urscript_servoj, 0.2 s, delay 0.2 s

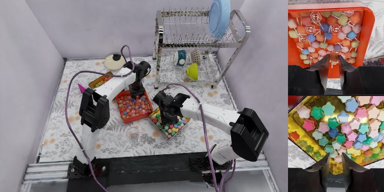R joints 45 90 60 -50 8 40, 200 -105 65, 24 2 -97, 8 -100 0, 24. L joints -36 127 114 -70 -10 -48, 359 52 79, 20 7 -98, 24 -97 -2, 18. Camera -88 26 831, 52 -2 -86, -5 -100 -1
servoj([0.7843, 1.5627, 1.0504, -0.8642, 0.1410, 0.7028]) # right
rq_move(188) # right
servoj([-0.6343, 2.2171, 1.9891, -1.2164, -0.1732, -0.8440]) # left
rq_move(204) # left

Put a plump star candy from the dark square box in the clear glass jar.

servoj([0.7843, 1.5627, 1.0504, -0.8642, 0.1389, 0.7028]) # right
rq_move(186) # right
servoj([-0.6369, 2.1890, 2.0299, -1.2588, -0.1737, -0.8380]) # left
rq_move(240) # left
